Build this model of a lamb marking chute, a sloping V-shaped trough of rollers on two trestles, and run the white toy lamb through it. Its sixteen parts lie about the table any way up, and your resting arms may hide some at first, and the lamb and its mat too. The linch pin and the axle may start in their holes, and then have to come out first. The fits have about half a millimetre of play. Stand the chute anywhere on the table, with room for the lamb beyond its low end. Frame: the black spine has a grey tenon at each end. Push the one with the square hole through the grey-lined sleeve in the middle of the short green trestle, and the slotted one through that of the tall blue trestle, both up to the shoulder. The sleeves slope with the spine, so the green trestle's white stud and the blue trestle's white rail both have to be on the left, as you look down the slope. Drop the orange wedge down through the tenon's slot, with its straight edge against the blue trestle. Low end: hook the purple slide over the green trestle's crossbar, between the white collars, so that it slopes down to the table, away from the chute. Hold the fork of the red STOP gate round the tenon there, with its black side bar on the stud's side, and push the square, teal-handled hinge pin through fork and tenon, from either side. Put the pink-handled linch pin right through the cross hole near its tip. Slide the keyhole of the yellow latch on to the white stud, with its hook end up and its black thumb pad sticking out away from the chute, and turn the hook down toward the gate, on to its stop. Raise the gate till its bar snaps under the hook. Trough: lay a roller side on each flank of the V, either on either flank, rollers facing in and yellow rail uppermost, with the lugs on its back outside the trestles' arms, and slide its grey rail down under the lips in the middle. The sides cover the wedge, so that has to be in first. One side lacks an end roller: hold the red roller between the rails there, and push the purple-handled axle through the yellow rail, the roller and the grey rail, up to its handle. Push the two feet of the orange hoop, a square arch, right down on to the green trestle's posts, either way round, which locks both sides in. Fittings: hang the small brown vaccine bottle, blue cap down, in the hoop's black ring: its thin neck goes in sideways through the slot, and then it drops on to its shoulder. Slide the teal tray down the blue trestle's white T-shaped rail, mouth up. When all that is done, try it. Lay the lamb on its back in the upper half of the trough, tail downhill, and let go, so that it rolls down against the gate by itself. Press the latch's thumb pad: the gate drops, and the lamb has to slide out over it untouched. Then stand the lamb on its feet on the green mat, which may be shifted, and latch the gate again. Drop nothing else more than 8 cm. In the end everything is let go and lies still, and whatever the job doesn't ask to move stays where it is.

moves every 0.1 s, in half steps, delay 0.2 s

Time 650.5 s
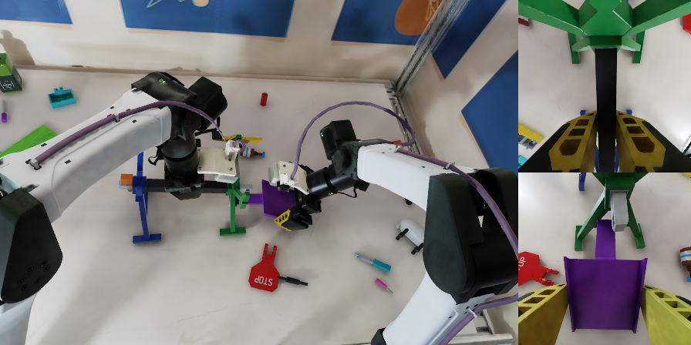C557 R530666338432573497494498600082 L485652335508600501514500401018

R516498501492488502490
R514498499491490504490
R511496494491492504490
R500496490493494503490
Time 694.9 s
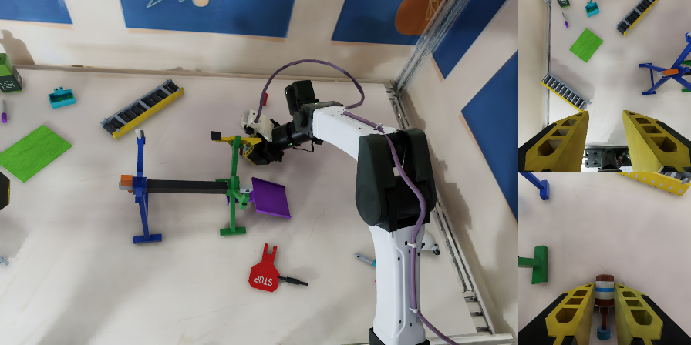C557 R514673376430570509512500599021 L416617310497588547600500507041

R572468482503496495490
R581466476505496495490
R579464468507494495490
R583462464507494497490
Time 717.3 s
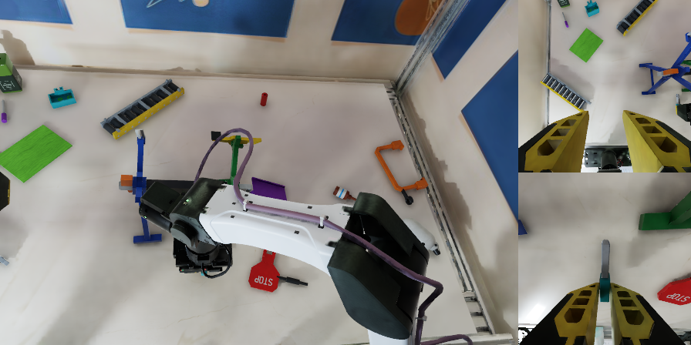C557 R494671301500600497600500508012 L416617310497588547600500507042

R492498502
R494494503
R494494503
R494494503
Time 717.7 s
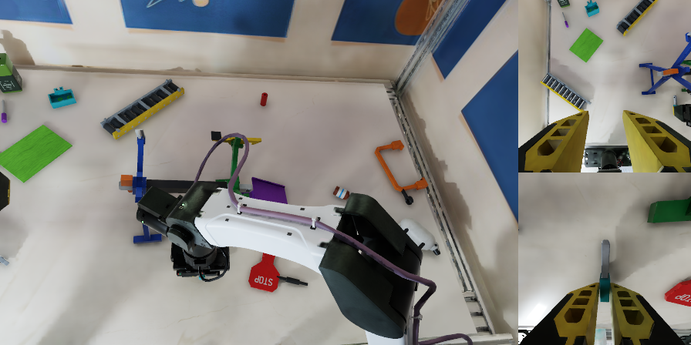C557 R493672300501600496600500507012 L416617310497588547600500507042

R494494503
R494494503
R496496503
hold
hold
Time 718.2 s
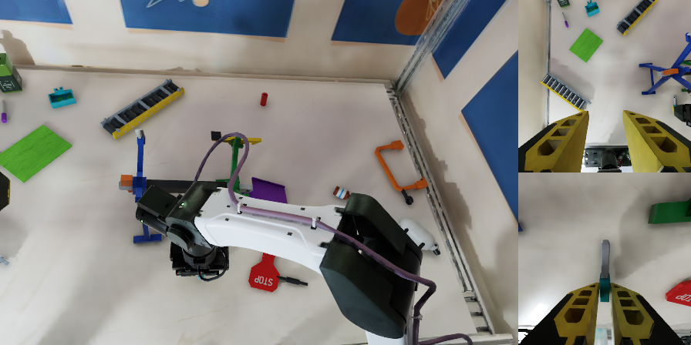C557 R492672300500600496600500507012 L416617310497588547600500507042

hold
R500502502
R499506504
R501510504
R503512504498500498490
R505512503
R506512501
R504508501
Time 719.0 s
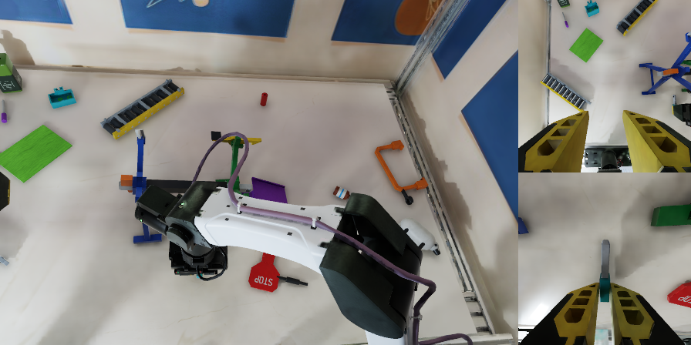C557 R492672300499600496600501507012 L416617310497588547600500507042

R504506501
R504506501
R504504501
hold
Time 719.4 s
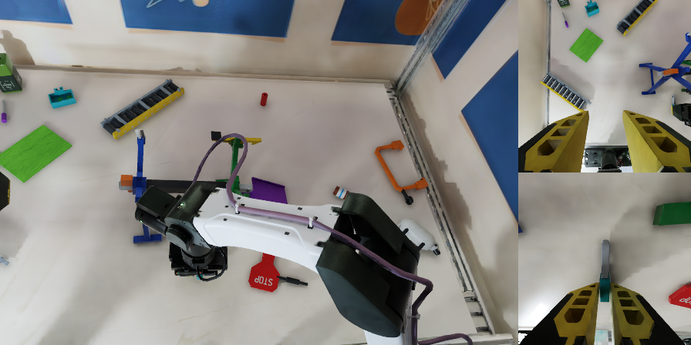C557 R492673300500600496600500507012 L416617310497588547600500507042

hold
R502502502500500500518
R502500502500500500518
R502502500500498500515
hold
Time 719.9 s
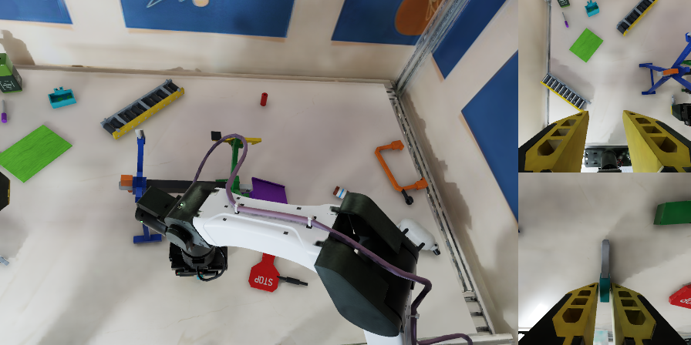C557 R492673300500600496600500506028 L416617310497588547600500507042

hold
hold
hold
hold
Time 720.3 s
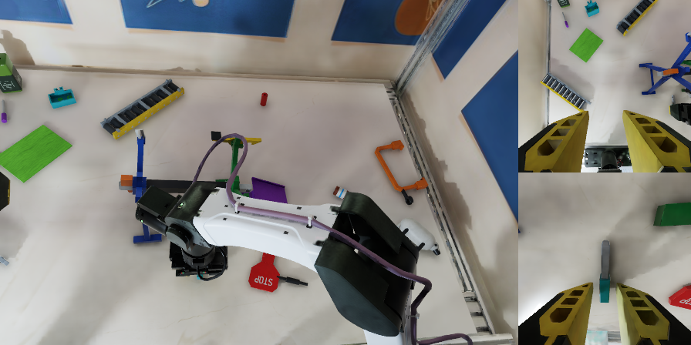C557 R492673300500600496600501507028 L416617310497588547600500507042

hold
hold
hold
hold
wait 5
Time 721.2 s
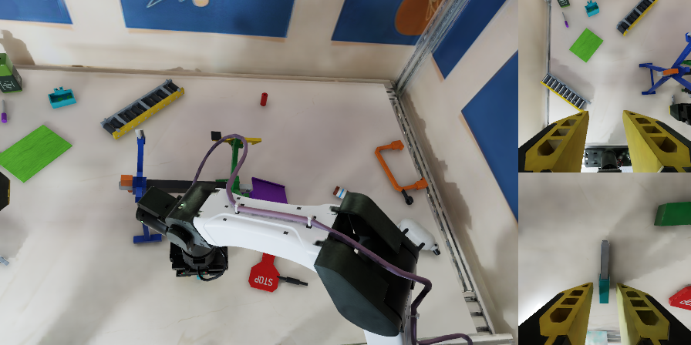C557 R492674300500600496600500507028 L416617310497588547600500507042

R513478495497500494540
R524460489494500489540
R532422488493502487536
R533386492495504487516
R524358499499504494508
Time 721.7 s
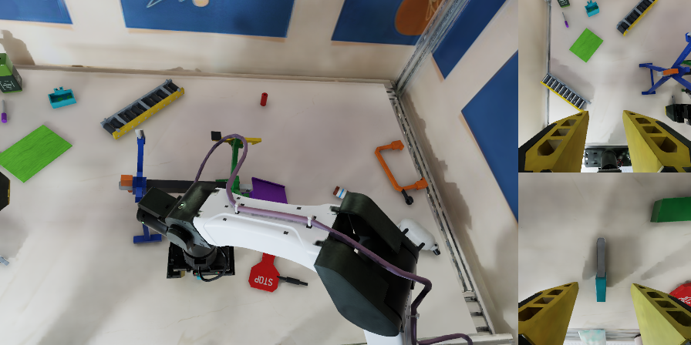C557 R494672299504600494600497507075 L416617310497588547600500507042

R523342502502506500500
R524370499504506501500
R527406495502506498500
R545410489503510493500
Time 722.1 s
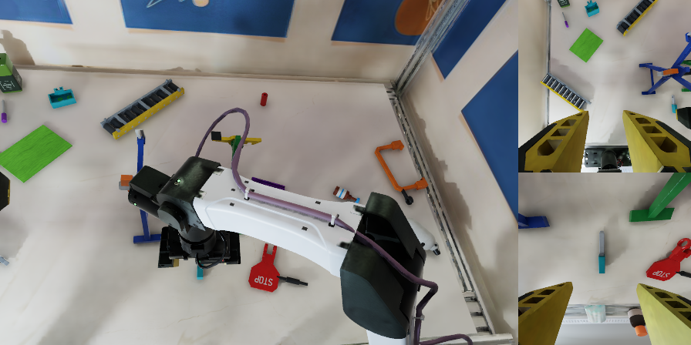C557 R493655301502600495600499507083 L416617310497588547600500507042

R555392489502516491500
R573374490512524498500
R593366488518532501500
R590396489519530502500
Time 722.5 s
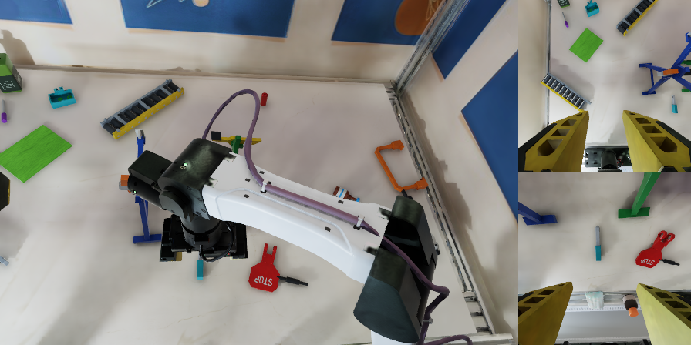C557 R496645299503600494600497504083 L416617310497588547600500507042

R574438494516526501500
R573484496514528499500
R575508500516532501500
R570526503519528502500
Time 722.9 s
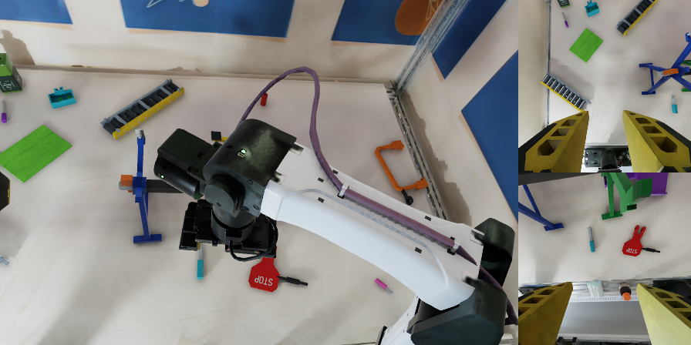C557 R507634297499600501600501493083 L416617310497588547600500507042

R553532508520524506500
R539548511517518505500
R521534516515514505500
R504522522516512509500
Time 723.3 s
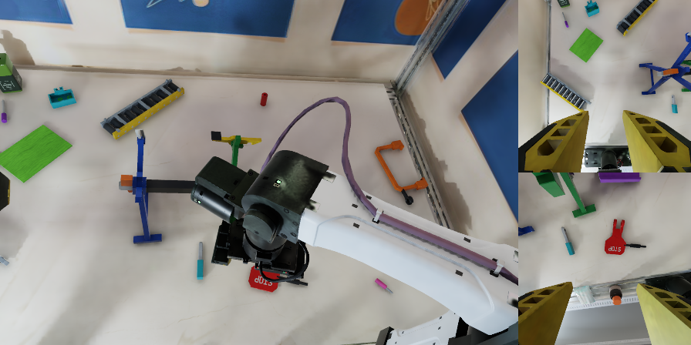C557 R519642294503600502599498484083 L416617310497588547600500507042

R493512526517510513500
R500530522514510510500
R506542521513510506500
R506536521513508506500
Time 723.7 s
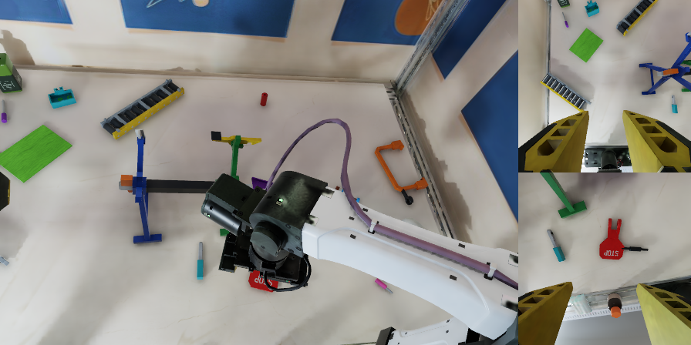C557 R520650294502600503598499483083 L416617310497588547600500507042

R502528520513508506500
R500520520513508506500
R503518518511506504500
R505514517511508502500
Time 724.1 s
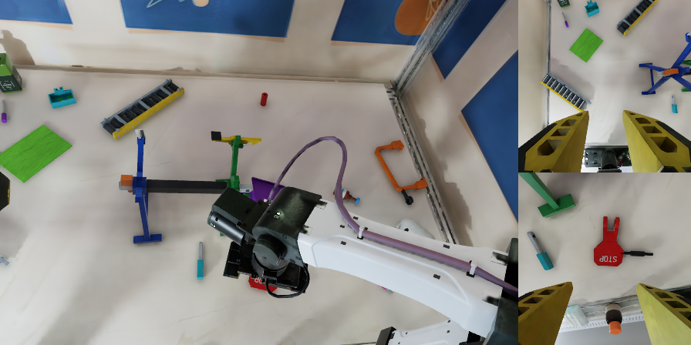C557 R522658294503600503598498482083 L416617310497588547600500507042

R505510517511506502500
R503508518509506502500
R505508515508506500500
R505508515508506500500
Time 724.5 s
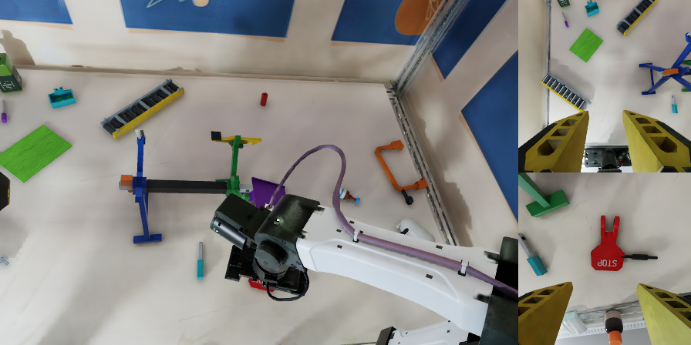C557 R523662294502600504598498481083 L416617310497588547600500507042

R506510511508504498500
R506506511508504498500
R505502513508504498500
R503498514508504498500
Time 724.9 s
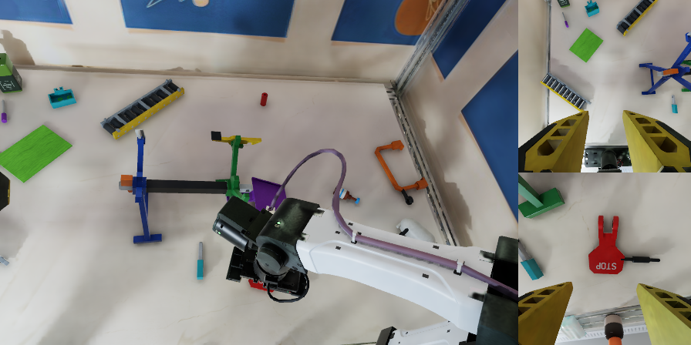C557 R523664294502600504598499480083 L416617310497588547600500507042

R503496514508504498500
R505496513508504498500
R505496513508504498500
R504496511506504499500
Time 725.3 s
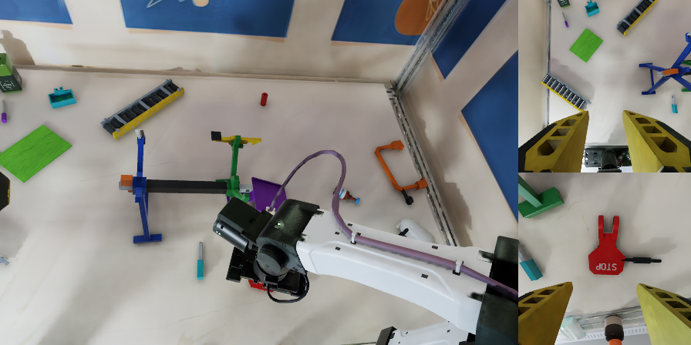C557 R523664294502600504598499480083 L416617310497588547600500507042

R503496507504504499500
R503496504
R500498502
hold
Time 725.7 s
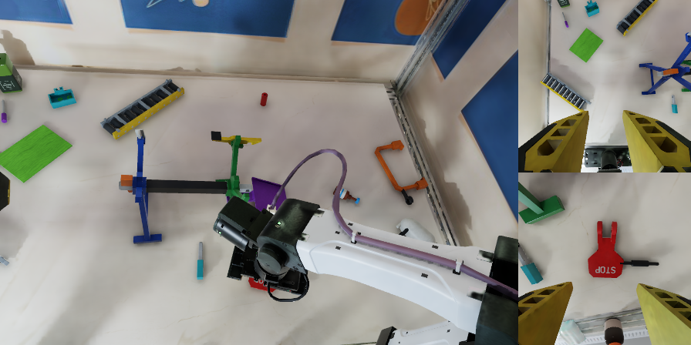C557 R524664295503600507598498479083 L416617310497588547600500507042

hold
hold
R496514503500502502500
R495528505503502504500
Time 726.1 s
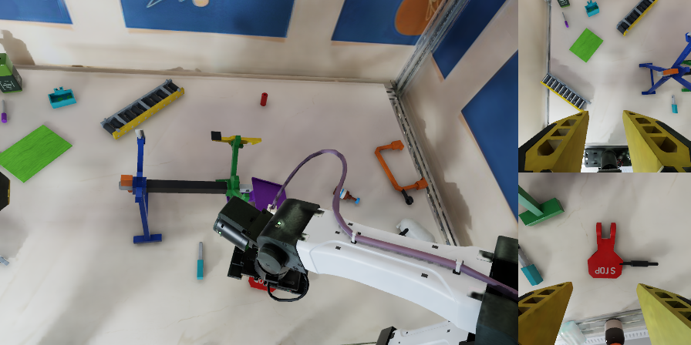C557 R524664295503600507598498479083 L416617310497588547600500507042

R495536505
R493530505
R491526508
R493526505
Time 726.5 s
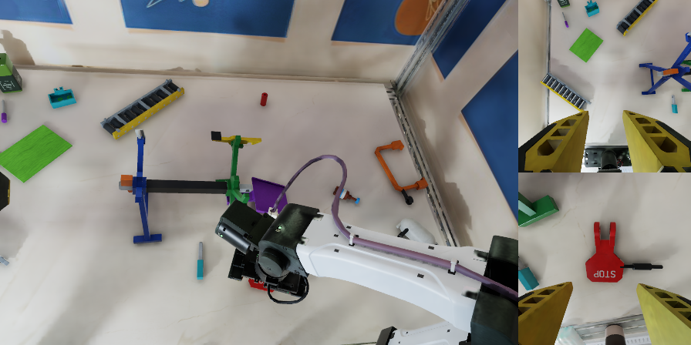C557 R524667296502600508597500478083 L416617310497588547600500507042

R498526502
R500526500
R502526500
R504526499
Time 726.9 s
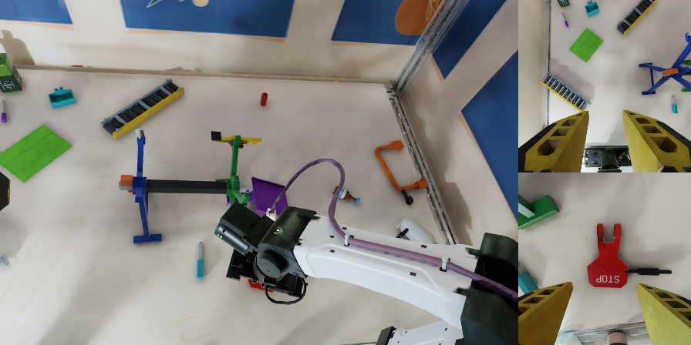C557 R523669296501600509597502477083 L416617310497588547600500507042

R506526499497498494500
R506524497497498494500
R504520497497498494500
R504516497
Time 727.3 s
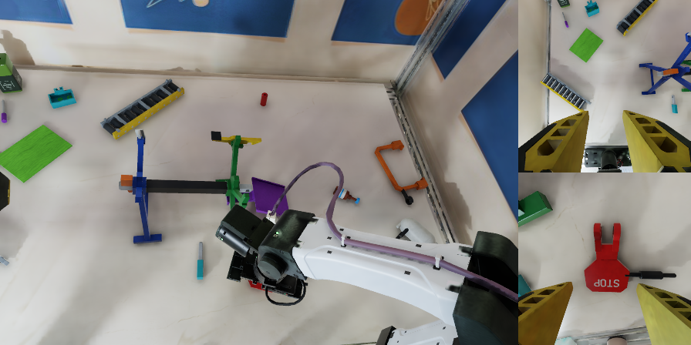C557 R524672296501600509597501477083 L416617310497588547600500507042

R502512498
R502512498
R502512498
R502510498
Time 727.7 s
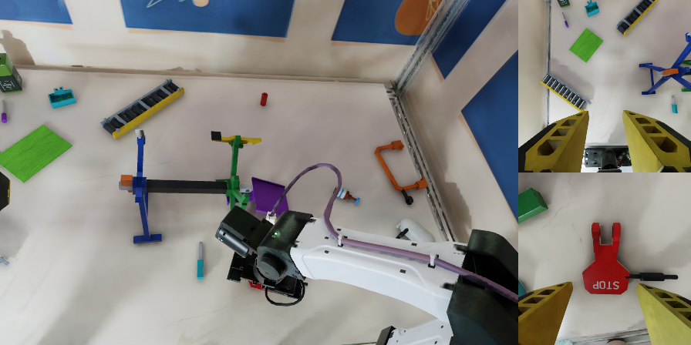C557 R524672296502600508597500477083 L416617310497588547600500507042

R502504498
hold
R500500500500498500465
R500500500500498500465
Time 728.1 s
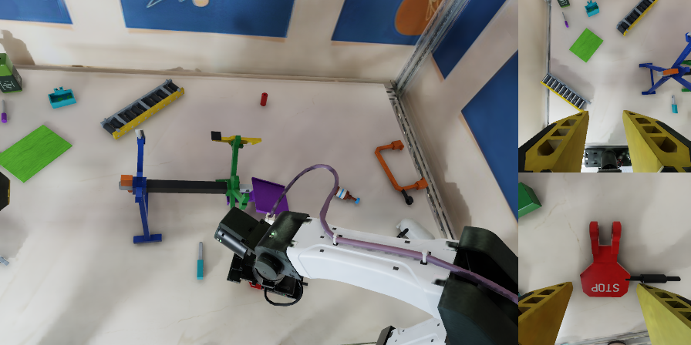C557 R524673296503600507597499477083 L416617310497588547600500507042

R500500500500498500482
R502500498500498500490
R500500500500498500490
R500500500500500500490
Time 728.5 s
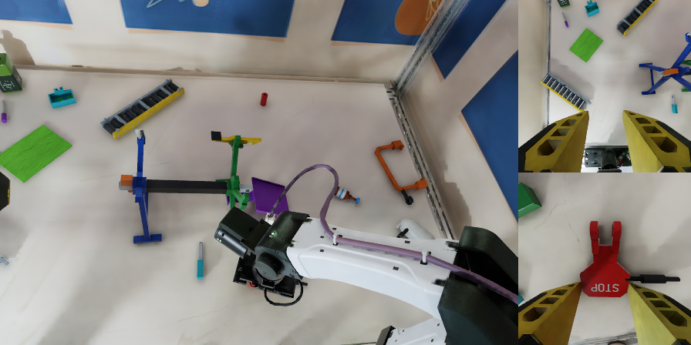C557 R524674296503600508597499477059 L416617310497588547600500507042

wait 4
R514480489495496495490
R527460481489492488490
R529422482486484490490
R524384487484478493490
R512364500488476502490
R510366500487474507490
R516382497487466507490
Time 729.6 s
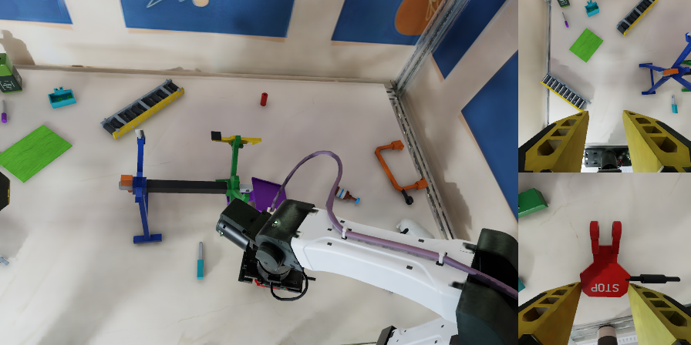C557 R525662297505600505599495486059 L416617310497588547600500507042

R516388497487460509490
R513398506492452514490
R513404514495446517490
R514418520500444520490
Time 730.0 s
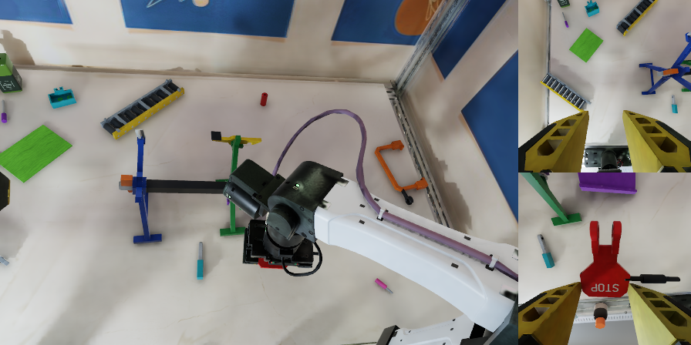C557 R526647301501600504600499502059 L416617310497588547600500507042

R511426524505440524490
R509434525507440525490
R505438527509438527490
R504444530512438528490
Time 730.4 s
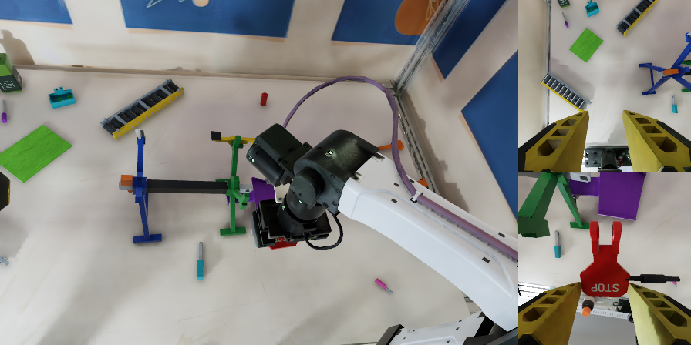C557 R529640308493600504596506526059 L416617310497588547600500507042

R504450530512436530490
R502452532514436532490
R499450535517434533490
R497450535519434535490
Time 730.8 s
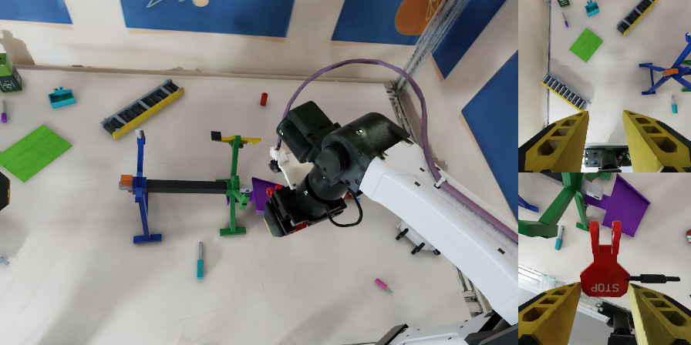C557 R534638314484599503586512549059 L416617310497588547600500507042

R495452538519432535490
R495456538519434535490
R495460540517434533490
R495466536514436532490
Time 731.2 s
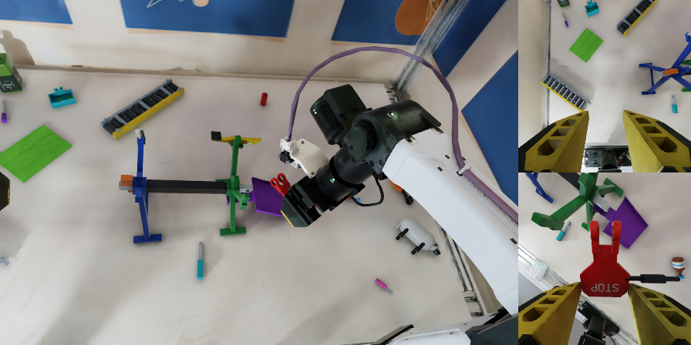C557 R538634321472596503568517572059 L416617310497588547600500507042

R496466533512436532490
R495468529512438532490
R495468527512438532490
R489474529514440532490
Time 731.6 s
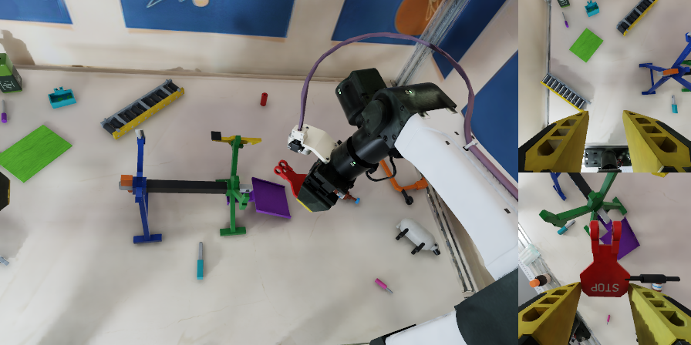C557 R542633329463593501544517588059 L416617310497588547600500507042

R485478529516442531490
R479490537521444533490
R472498544524448532490
R456518537522456530490
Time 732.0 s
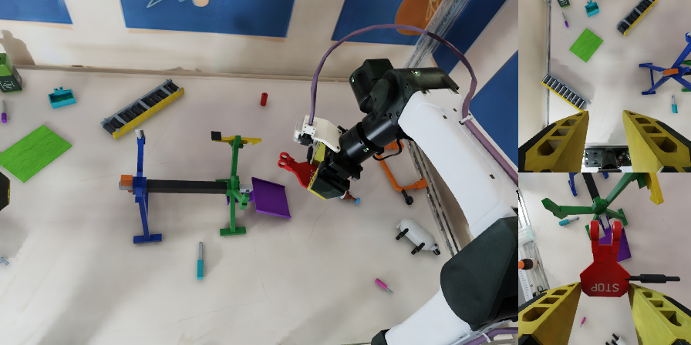C557 R543635336456590496518513597059 L416617310497588547600500507042

R444534535522462530490
R446524527519474527490
R451518520515482524490
R453506521514488522490
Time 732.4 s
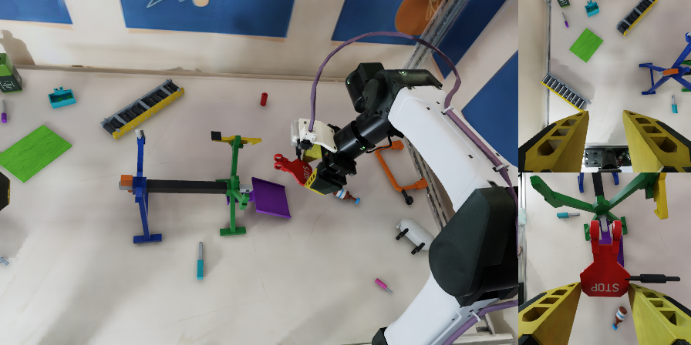C557 R541642341450587494500506600059 L416617310497588547600500507042

R448522514512488522490
R446536504508488521490
R445544498504486520490
R447532502504488520490
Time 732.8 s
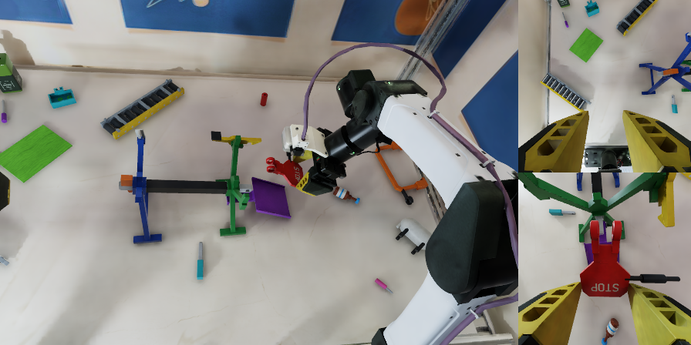C557 R537647342448585496494501600059 L416617310497588547600500507042

R454522507506492519490
R460516504503494518490
R464510501501494518490
R465508501499494518490
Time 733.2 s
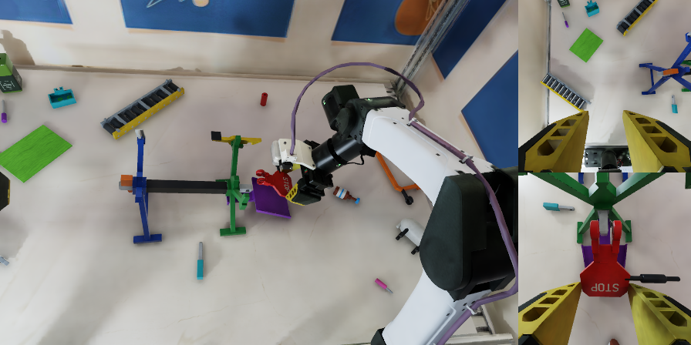C557 R534654342447585495490500600059 L416617310497588547600500507042

R467506498499496516490
R467506496499496516490
R466506494497496515490
R466504494497496515490
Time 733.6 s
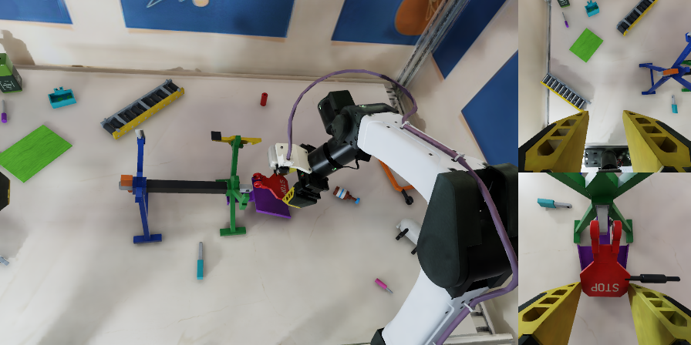C557 R533658342447584495489499599059 L416617310497588547600500507042

R471500495497496515490
R473494495497498515490
R475490497497498515490
R475490497497498515490
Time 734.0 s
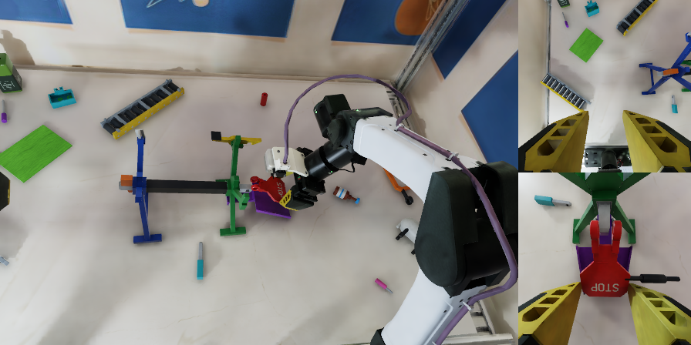C557 R532659342447584495488498599059 L416617310497588547600500507042

R475490495495498515490
R475490495495498515490
R477490494496498513490
R483490497498498511490
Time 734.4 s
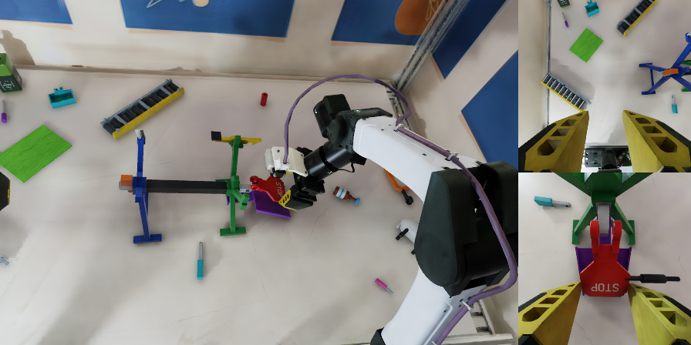C557 R531659341444583494488499599059 L416617310497588547600500507042

R490492500499500506490
R496496501
hold
hold
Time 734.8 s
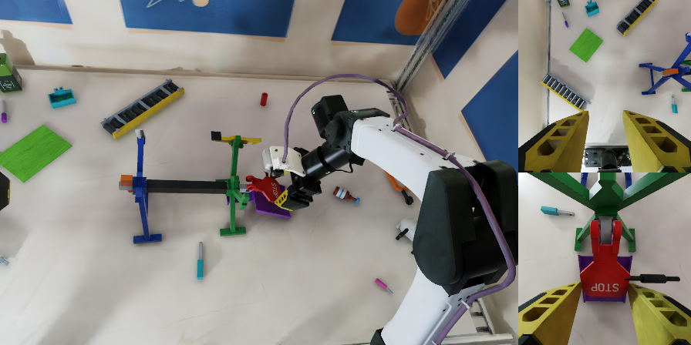C557 R529658341441581493487499599059 L416617310497588547600500507042

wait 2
L517508503512488500495
L534518506525476501495
L553530500531474500500
L555528500533474500500
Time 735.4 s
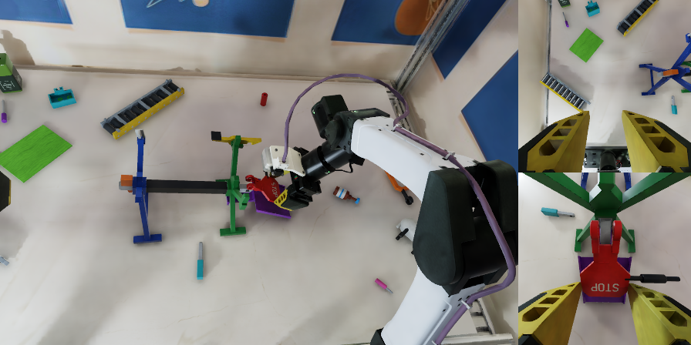C557 R529658341441580493487499599059 L420619309496587549600500509037

L547522503532472498500
L548524505532474498500
L551526502532476496500
L553528500532478496500
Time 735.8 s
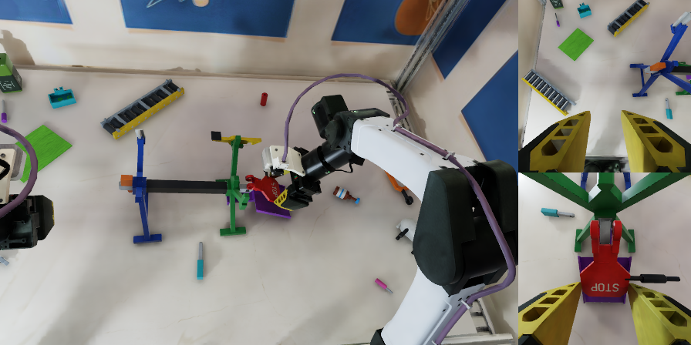C557 R529658341441580493488499599059 L432626306495582557599499512037

L530512506526478495500
L530512506526480495500
L538514505527482495500
L560530495526490495500
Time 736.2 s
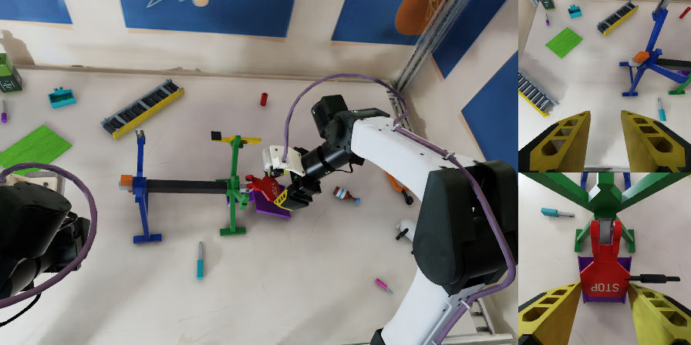C557 R529658341441580493488499599059 L441631304494577564599496514037

L545524500522488496500
L541522502521486494500
L547526501522486496500
L560534493522492496500
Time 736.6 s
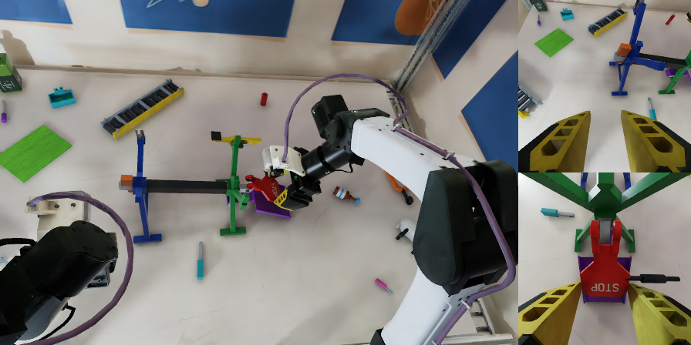C557 R529658341441580493488499599059 L452637301497572569599493512037

L546524497520490496500
L542524498522490496500
L546526495522492498500
L555538487520496500500
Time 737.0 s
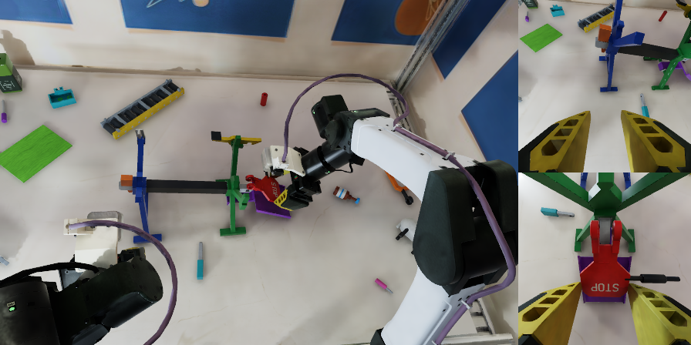C557 R529658341441581493488499599059 L462643299498569572599492510037

L541530492518494501500
L542530494518494501500
L544532494519496502500
L555540487520500506500
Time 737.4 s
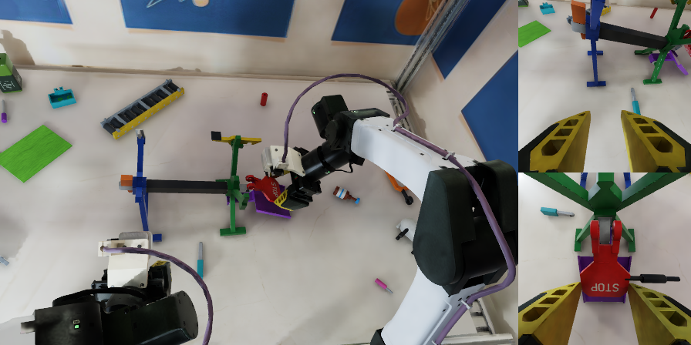C557 R529658341441581493488499599059 L472650295499566575599493508037

L546526493519498502500
L550520496520498500500
L555512500522498498500
L557516499520500500500
